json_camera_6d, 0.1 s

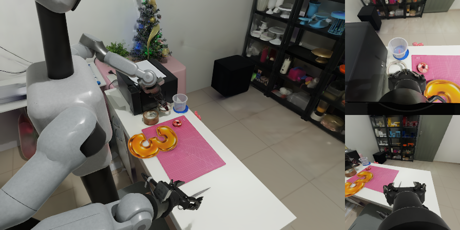R 77 281 816, 57 7 82, 72 43 -54, 89. L -31 -33 1396, 38 56 74, 48 56 -68, 7. Camera 926, 0 -77 -64
{"right": {"position": [0.077, 0.281, 0.816], "rotation": [0.391, -0.900, -0.196, 0.722, 0.431, -0.541], "gripper": 0.089}, "left": {"position": [-0.031, -0.033, 1.396], "rotation": [0.793, -0.607, 0.057, 0.478, 0.561, -0.675], "gripper": 0.007}}

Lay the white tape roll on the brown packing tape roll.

{"right": {"position": [0.077, 0.281, 0.816], "rotation": [0.391, -0.900, -0.196, 0.722, 0.431, -0.541], "gripper": 0.089}, "left": {"position": [-0.052, -0.033, 1.370], "rotation": [0.790, -0.611, 0.045, 0.472, 0.560, -0.680], "gripper": 0.000}}
